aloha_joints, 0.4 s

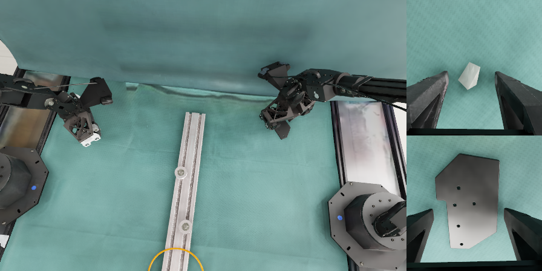R joints -52 14 31 0 45 6, 271 -257 16, -1 0 -100, 53 -85 -1, 63. L joints 48 -2 56 -5 26 17, 190 294 16, 10 -14 -99, -80 -60 0, 40. Camera -109 -59 719, 41 4 -91, 11 -99 0
[0.846, -0.039, 0.985, -0.095, 0.449, 0.291, 0.62, -0.903, 0.246, 0.533, -0.001, 0.788, 0.102, 0.98]

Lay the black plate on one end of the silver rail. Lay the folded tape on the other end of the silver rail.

[0.846, -0.034, 0.987, -0.097, 0.439, 0.295, 0.63, -0.905, 0.246, 0.538, -0.001, 0.785, 0.100, 1.00]
